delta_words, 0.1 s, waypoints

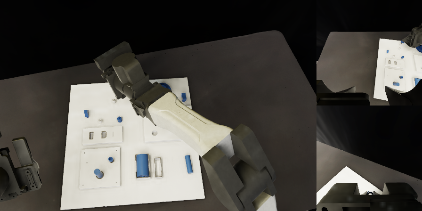R -131 690 423, -55 50 67, 78 0 63, 12. L -291 544 121, -18 70 69, 97 1 24, 74. Camera 754, 0 89 45, 100 1 0

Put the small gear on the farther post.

R left 2 down 3 near 2 tipright 1 close 12 L down 1 tipaway 0
